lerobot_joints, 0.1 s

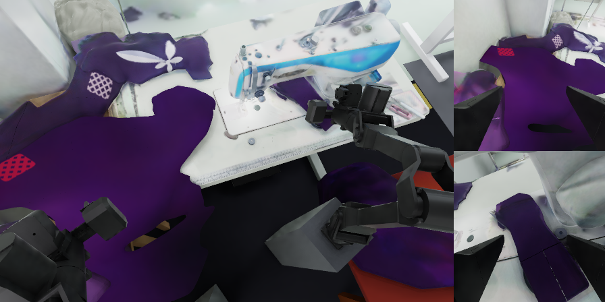R joints -48 86 31 13 -24 0, 295 -450 57, 76 -24 -60, -47 -84 -26, 85. L joints 0 69 73 -43 0 0, 351 229 277, 77 -1 -63, -1 -100 0, 86. Camera 135 42 755, 29 -23 -93, -62 -79 0
{"right_j1.pos": -47.8, "right_j2.pos": 85.9, "right_j3.pos": 31.3, "right_j4.pos": 13.4, "right_j5.pos": -23.9, "right_j6.pos": -0.4, "right_grip.pos": 99, "left_j1.pos": 0.1, "left_j2.pos": 69.2, "left_j3.pos": 73.1, "left_j4.pos": -43.3, "left_j5.pos": 0.4, "left_j6.pos": 0.2, "left_grip.pos": 99}

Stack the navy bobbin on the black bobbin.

{"right_j1.pos": -48.0, "right_j2.pos": 86.6, "right_j3.pos": 31.9, "right_j4.pos": 13.3, "right_j5.pos": -24.5, "right_j6.pos": -0.8, "right_grip.pos": 99, "left_j1.pos": 0.1, "left_j2.pos": 69.2, "left_j3.pos": 73.1, "left_j4.pos": -43.3, "left_j5.pos": 0.4, "left_j6.pos": 0.2, "left_grip.pos": 99}
